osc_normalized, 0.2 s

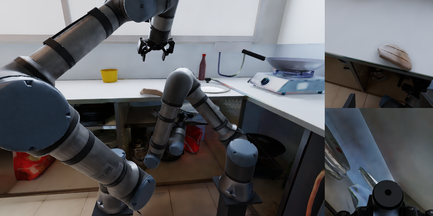R 476 -116 488, 92 -30 25, -36 -42 84, 35. L 203 90 882, 62 16 -76, 25 -97 0, 88. Camera -554 122 935, 93 -9 -35, -10 -100 0

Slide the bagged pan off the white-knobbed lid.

[-0.033, -0.052, 0.003, 0.001, -0.001, 0.067, 1.00, 0.000, 0.000, 0.000, 0.000, 0.000, 0.000, -1.00]
